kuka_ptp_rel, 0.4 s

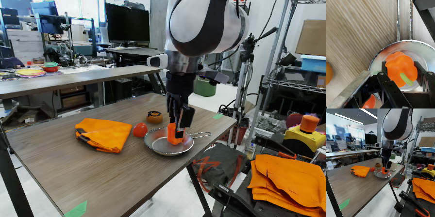R joints 8 29 -5 -127 4 156 -57, 540 29 43, 0 0 -100, -84 54 0, 46. Camera 257 421 300, 60 -70 -37, -74 -67 6

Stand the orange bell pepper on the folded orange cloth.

PTP_REL {A1 1.65, A2 -4.09, A3 -0.89, A4 2.41, A5 -0.76, A6 -6.52, A7 1.51}
GRIP(5.2)
